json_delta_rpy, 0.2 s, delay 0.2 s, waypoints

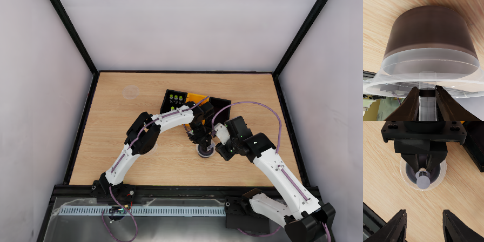R 201 -153 182, 29 31 -91, 76 -65 2, 36. L 242 -106 64, -43 -46 -78, 74 -68 -1, 15. Camera -133 -22 968, 49 5 -87, 11 -99 0

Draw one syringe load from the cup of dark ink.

{"right": {"position": {"x": -21.2, "y": -21.3, "z": 9.3}, "rotation": {"roll": -0.1, "pitch": 0.9, "yaw": 0.4}}, "left": {"position": {"x": 0.5, "y": 2.1, "z": 49.7}, "rotation": {"roll": -0.3, "pitch": -0.6, "yaw": 0.0}, "grip": 0.00}}
